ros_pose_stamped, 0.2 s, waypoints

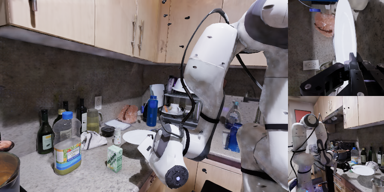R 457 -77 114, 73 -65 -22, -17 15 -97, 4. Camera 96 488 470, 57 -81 -16, -81 -58 7
pose: {position: {x: 0.4573, y: -0.0766, z: 0.1143}, orientation: {x: -0.322, y: 0.713, z: -0.569, w: 0.254}}
gripper: {position: 0.0041}

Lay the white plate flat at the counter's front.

pose: {position: {x: 0.4604, y: -0.0619, z: 0.0748}, orientation: {x: -0.328, y: 0.729, z: -0.548, w: 0.247}}
gripper: {position: 0.0004}
